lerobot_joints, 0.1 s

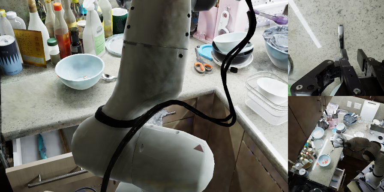R joints -7 29 15 -103 8 132 -93, 650 111 113, 0 21 -98, -100 -8 -1, 23. Camera -387 -75 784, 76 14 -63, 18 -98 0
{"j1.pos": -7.0, "j2.pos": 29.0, "j3.pos": 14.6, "j4.pos": -102.9, "j5.pos": 7.9, "j6.pos": 132.2, "j7.pos": -93.3, "grip.pos": 26}

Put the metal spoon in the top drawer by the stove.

{"j1.pos": -6.1, "j2.pos": 33.6, "j3.pos": 15.3, "j4.pos": -96.9, "j5.pos": 5.6, "j6.pos": 128.8, "j7.pos": -96.7, "grip.pos": 26}
